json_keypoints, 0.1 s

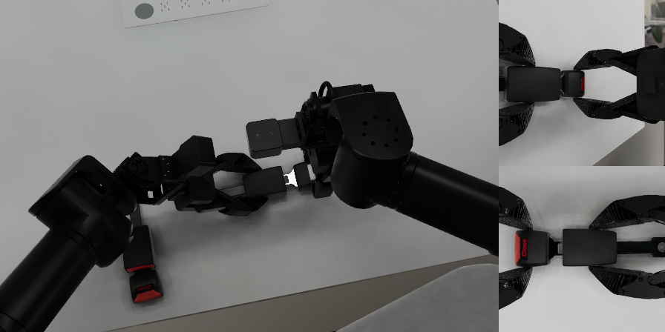R 436 -116 20, 0 6 -100, 100 -1 0, 51. L 435 -22 17, 0 -82 -57, -100 0 -1, 49. Camera 157 50 895, 34 -6 -94, -19 -98 0
{"right": {"points": [435.8, -123.4, 140.2, 400.8, -116.1, 20.4, 471.4, -116.6, 20.5]}, "left": {"points": [434.7, 76.3, 85.1, 400.8, -22.5, 16.7, 469.7, -22.5, 17.4]}}

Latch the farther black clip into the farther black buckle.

{"right": {"points": [434.9, -110.8, 141.1, 420.9, -102.9, 21.3, 448.9, -102.9, 21.3]}, "left": {"points": [433.2, 76.8, 83.6, 420.2, -21.6, 14.9, 446.3, -21.7, 15.0]}}
